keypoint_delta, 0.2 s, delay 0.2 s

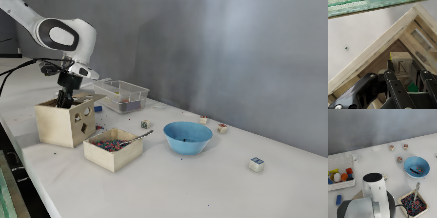R -370 274 669, -28 94 -21, -57 1 82, 29. Camera 362, 1 32 95, 100 -5 0

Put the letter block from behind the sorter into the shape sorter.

R501519497480499525513498477
